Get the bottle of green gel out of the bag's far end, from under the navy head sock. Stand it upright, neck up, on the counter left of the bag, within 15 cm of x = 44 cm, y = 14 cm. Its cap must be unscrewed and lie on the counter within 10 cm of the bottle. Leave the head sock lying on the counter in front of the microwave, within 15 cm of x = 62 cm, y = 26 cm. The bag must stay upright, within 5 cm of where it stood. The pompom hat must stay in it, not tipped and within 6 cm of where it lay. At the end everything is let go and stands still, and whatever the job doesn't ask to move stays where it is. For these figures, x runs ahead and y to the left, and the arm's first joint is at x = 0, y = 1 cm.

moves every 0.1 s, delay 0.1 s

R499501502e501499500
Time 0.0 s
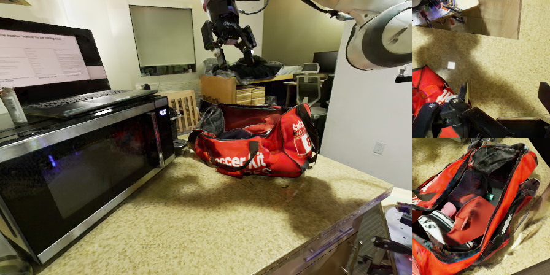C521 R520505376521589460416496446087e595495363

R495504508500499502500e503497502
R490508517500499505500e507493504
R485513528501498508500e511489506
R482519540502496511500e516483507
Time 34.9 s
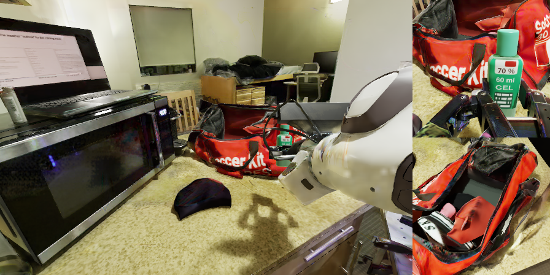C521 R550559369501537593600505497039e639457325

R496524475520495497490
R496532474518496498490
R493542478511497499490
R491549483506499500490
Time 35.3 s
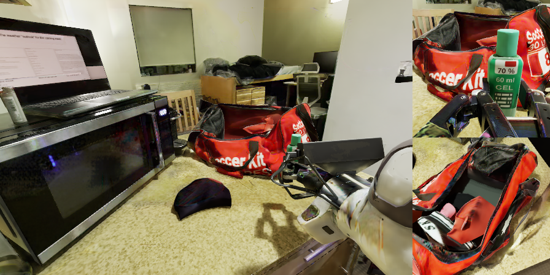C521 R555565362496512599600500504039e621464332

R488549487
R486537491
R484532493
R483527494
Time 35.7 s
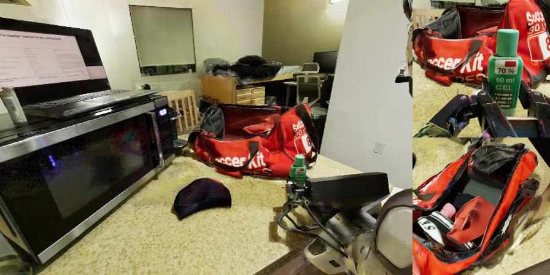C521 R557577360494508599600499506039e608472335

R484524494
R485522494
R485519494
R485516494
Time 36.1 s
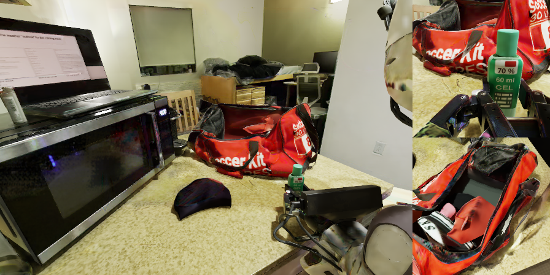C521 R556584359495509599600499505039e602477336

R485514494
R486513495
R486513495
R486513495
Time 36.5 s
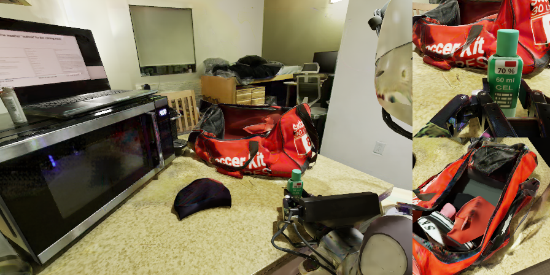C521 R556588359495509599600499505039e599480337

R486510495
R486507495
R487505495
R487503495
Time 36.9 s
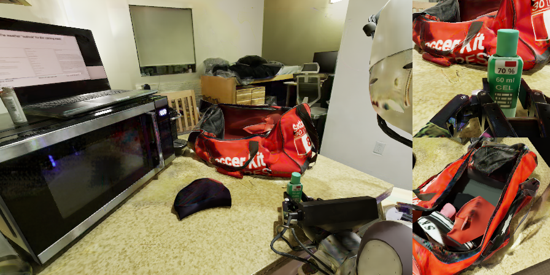C521 R556590359495509599600499505039e597482337

R488503496
R492503497
R495502499
R498501500
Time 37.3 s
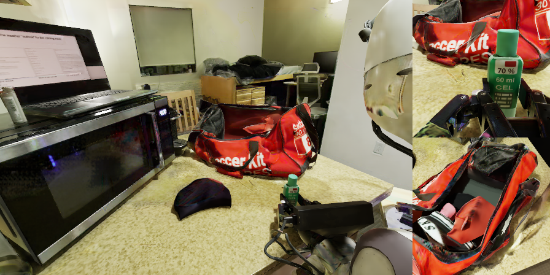C521 R553591358495508600600500504039e595484336

hold
hold
hold
hold
R501501500499500499526
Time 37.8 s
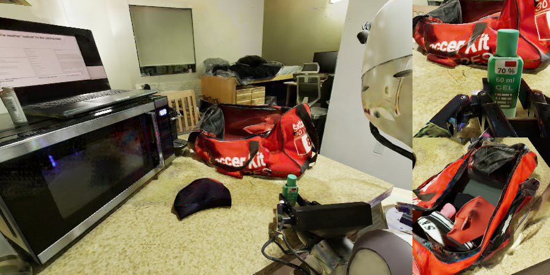C521 R552590358496507600600501504039e595485336

R501500500499500499526
R501500500499500499526
R501500500499500499520
R501493499490500499511
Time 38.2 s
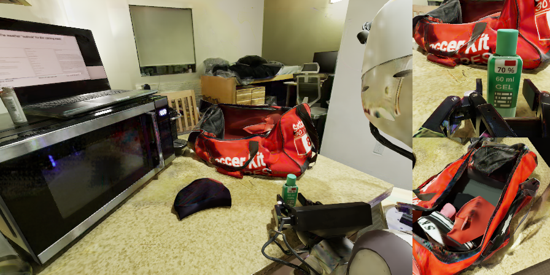C521 R552591358496507600600501504059e595484336

R501485497482500499500
R502474499476501499500
R506463502474502500500
R509464505476505504500
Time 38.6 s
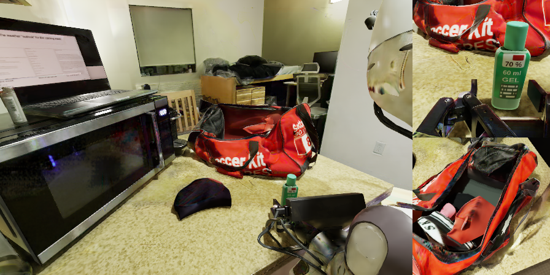C521 R550592356496522597600500504066e599480339

R512469506479509507500
R514477505481512509500
R513484503480514509500
R512488503480515509500
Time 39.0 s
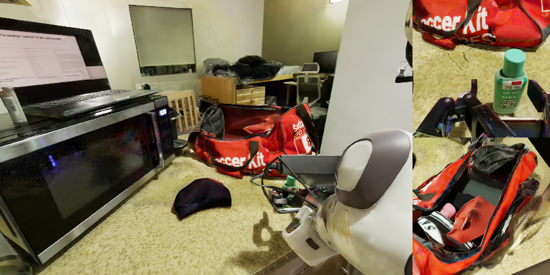C521 R550585356503549587600506494066e619465338

R510488503480515510500
R510488503480515510500
R510488503481515510500
R510487503481515510500
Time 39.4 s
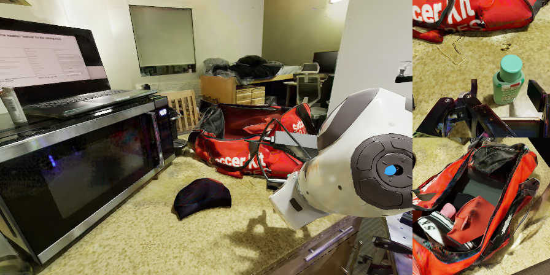C521 R550584355509566574597511478066e629460334

R510488504481516510500
R510488504481516510500
R510489504481516510500
R509490504481516510500
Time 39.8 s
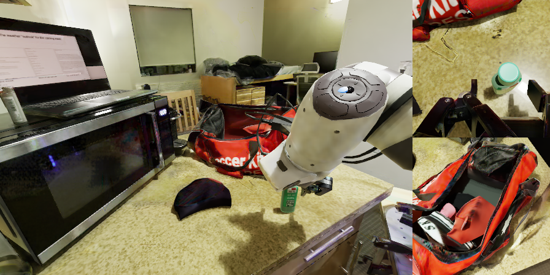C521 R550582355513582556591513460066e638457328

R509491503481516510500
R509492503481516510500
R509493502480516510500
R509494501480515510500
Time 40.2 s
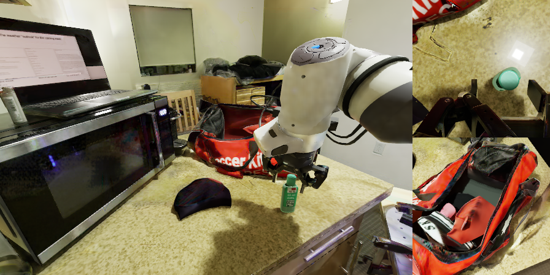C521 R550580356511593535581511443066e644456325

R509494499480515510500
R509494497480515510500
R509494495480515510500
R509496495486511507500
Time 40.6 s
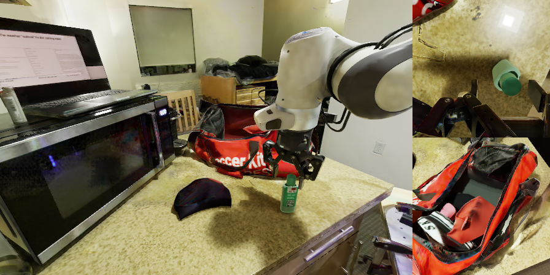C521 R550579357505599512570505429066e648456324

R508498495492506504500
R508499493497503502500
R507500491
R507500492
